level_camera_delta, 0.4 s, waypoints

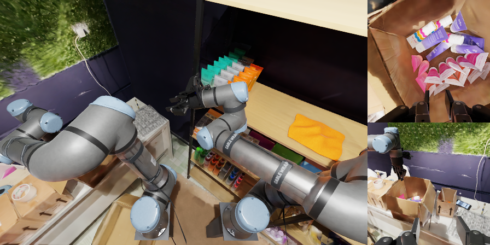R -62 492 491, -87 43 23, 25 0 97, 55. L -659 747 421, -2 100 -1, 82 3 57, 26. Camera 1097, 0 78 62, 100 0 0

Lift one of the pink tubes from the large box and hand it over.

R500500500500500500499 L480592492496574503501
